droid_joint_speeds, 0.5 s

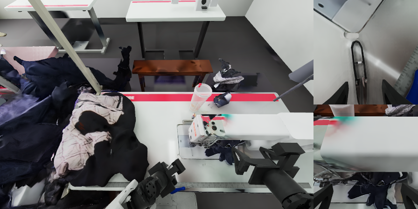R joints 38 -4 -5 136 -5 -45 0, 368 -257 217, 80 -2 -60, -2 -100 0, 89. L joints -15 27 -37 -114 -7 50 22, 308 -7 40, 29 -46 -84, -84 -55 1, 43. Camera 305 41 622, 51 2 -86, 1 -100 -2

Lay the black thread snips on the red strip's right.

[0.00, 0.00, 0.00, 0.00, 0.00, 0.00, 0.00, 0.01, 0.06, -0.04, -0.02, 0.03, -0.01, 0.03, 0.01, 0.51]
